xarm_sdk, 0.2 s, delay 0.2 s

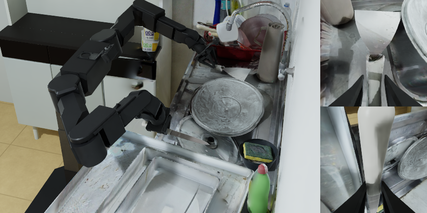R 485 -160 123, 21 43 -88, 13 88 46, 23. L 563 440 87, 71 -9 -70, -12 -99 0, 33. Base. Camera 831 -1435 1181, -23 78 -58, 96 28 0
right.set_servo_cartesian([485.2, -160.1, 122.5, 152.4, 7.6, 167.8])
right.set_gripper_position(200)
left.set_servo_cartesian([563.4, 439.6, 87.1, 179.8, -45.7, -6.9])
left.set_gripper_position(277)
base.move(0.0, 0.0, 0.0)

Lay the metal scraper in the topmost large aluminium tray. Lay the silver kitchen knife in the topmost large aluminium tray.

right.set_servo_cartesian([501.5, -205.8, 122.4, 155.4, 7.2, 170.0])
right.set_gripper_position(0)
left.set_servo_cartesian([561.3, 440.5, 71.7, 179.7, -45.3, -7.2])
left.set_gripper_position(0)
base.move(0.0, 0.0, 0.1)
